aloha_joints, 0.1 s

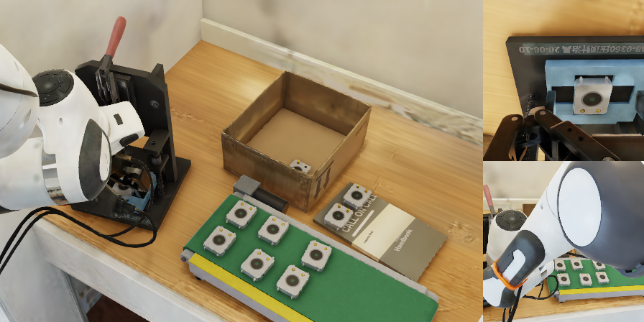R joints 13 31 5 -124 -25 172 23, 588 227 53, 29 10 -95, -32 95 0, 81. Camera 149 -369 899, 54 40 -74, 59 -81 0
[0.222, 0.536, 0.096, -2.168, -0.428, 3.001, 0.404, 0.93]

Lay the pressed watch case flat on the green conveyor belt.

[0.229, 0.571, 0.085, -2.143, -0.433, 3.012, 0.407, 0.68]
